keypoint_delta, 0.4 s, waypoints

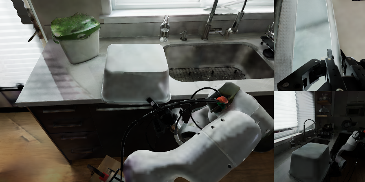R 60 665 562, -70 -67 27, 8 -44 -89, 15. Camera 705, 0 73 68, 100 0 0

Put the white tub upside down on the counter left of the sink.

R493505489498496484496509511
